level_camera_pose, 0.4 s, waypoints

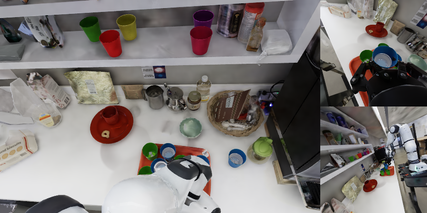R -93 880 282, -53 57 64, 68 -18 72, 68. Camera 1029, -9 82 57, 99 11 0
R477720320447557564568482572068

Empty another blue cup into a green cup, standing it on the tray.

R480736317453561565581500558029
